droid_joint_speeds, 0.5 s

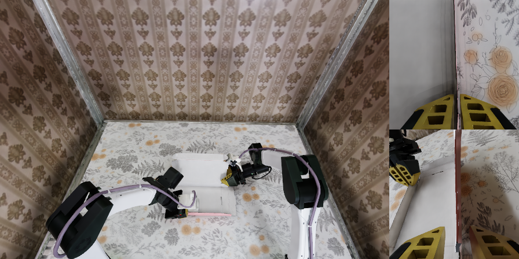R joints 7 126 79 -45 -66 -72, 362 -106 59, -13 90 -41, 95 -1 -32, 23. L joints -37 97 49 -25 24 49, 222 53 27, -4 -49 -87, -100 1 4, 1. Camera -81 7 856, 67 2 -74, 3 -100 0

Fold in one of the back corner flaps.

[-0.01, 0.01, 0.01, -0.03, 0.00, -0.03, 0.74, 0.00, 0.00, 0.00, 0.00, 0.00, 0.00, 1.00]
